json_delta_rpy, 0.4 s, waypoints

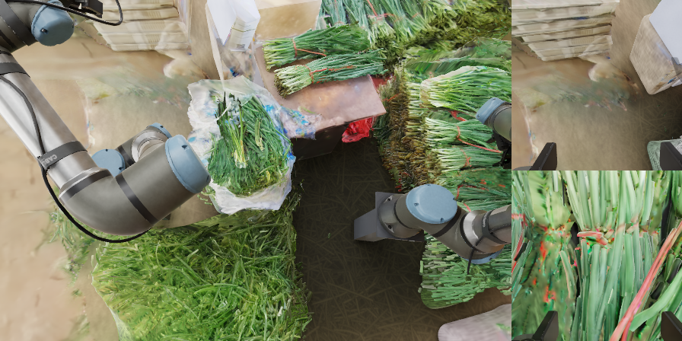R 257 -802 47, 0 0 -100, 99 12 0, 87. L 366 536 430, 47 2 -88, 2 -100 -1, 87. Camera -248 19 1099, 32 2 -95, 10 -99 1

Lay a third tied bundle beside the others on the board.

{"right": {"position": {"x": -0.3, "y": 0.7, "z": -53.9}, "rotation": {"roll": 0.1, "pitch": 0.0, "yaw": 0.0}, "grip": 1.00}}
